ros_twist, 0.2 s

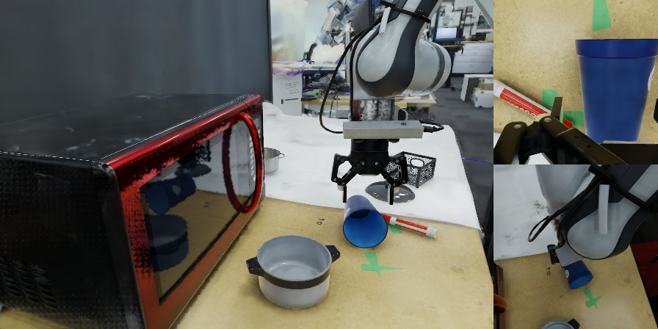R 527 -59 64, -10 17 -98, 89 46 -2, 88. Camera 316 577 394, 61 -71 -35, -77 -64 -4

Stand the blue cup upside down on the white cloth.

twist: {linear: {x: 0.017, y: -0.028, z: -0.019}, angular: {x: 0.59, y: 0.32, z: -0.01}}
gripper: {position: 0.089}
